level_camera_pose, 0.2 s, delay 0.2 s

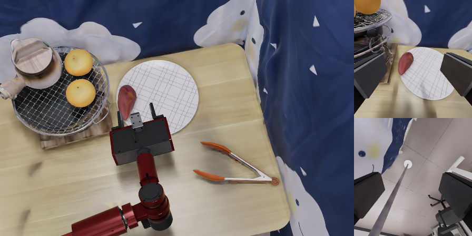R 457 1053 269, 0 100 -1, 75 0 66, 78. L -109 1106 420, -19 45 87, 97 -7 25, 78. Camera 1259, 0 94 35, 100 0 0
R614763317500600499575500566078 L473777355481545587597493525078

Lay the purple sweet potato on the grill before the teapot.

L467795358481537591598505519078
